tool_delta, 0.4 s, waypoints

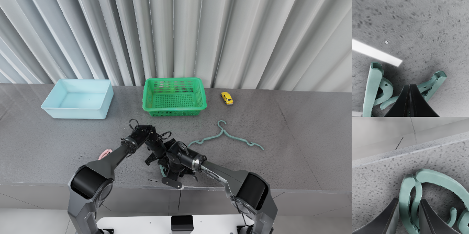R 13 774 293, -1 100 4, -95 -2 30, 22. L -33 754 357, 36 93 -6, 77 -26 58, 0. Camera 788, 1 78 63, 100 -2 0

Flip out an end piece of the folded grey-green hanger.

R496496497499500514478 L514488515497500494500
